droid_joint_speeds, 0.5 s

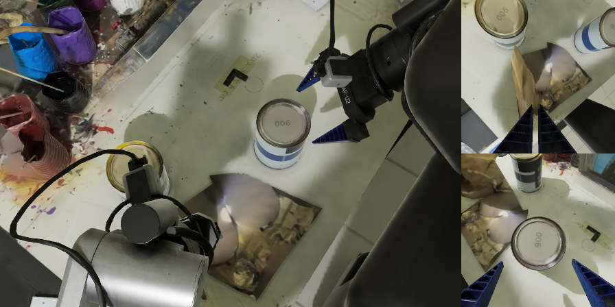R joints 22 -36 -5 -142 -58 68 -121, 262 -179 135, 47 53 -71, 75 -66 0, 103. L joints -35 61 -25 -136 71 88 55, 288 128 195, 17 -35 -92, -56 -80 20, 9. Camera 139 222 937, 22 -30 -93, -81 -59 0

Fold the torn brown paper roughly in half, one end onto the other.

[0.00, 0.00, 0.00, 0.00, 0.00, 0.00, 0.00, 0.00, -0.04, -0.12, -0.10, 0.01, 0.00, 0.00, 0.02, 1.00]
